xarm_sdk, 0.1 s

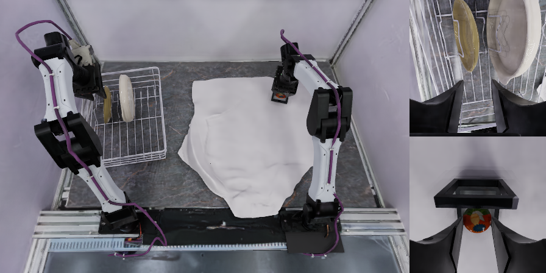R 523 -282 44, 41 -14 -90, -29 -96 2, 43. L 396 419 199, 42 -9 -90, 7 -99 13, 39. Camera -160 47 890, 49 0 -87, -1 -100 -1
right.set_servo_cartesian([522.5, -281.7, 44.2, 178.8, -25.7, -16.5])
right.set_gripper_position(445)
left.set_servo_cartesian([396.0, 419.4, 199.3, 171.6, -24.1, 7.5])
left.set_gripper_position(405)

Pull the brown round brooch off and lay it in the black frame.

right.set_servo_cartesian([532.6, -285.3, 41.2, 179.3, -27.4, -16.8])
right.set_gripper_position(288)
left.set_gripper_position(409)
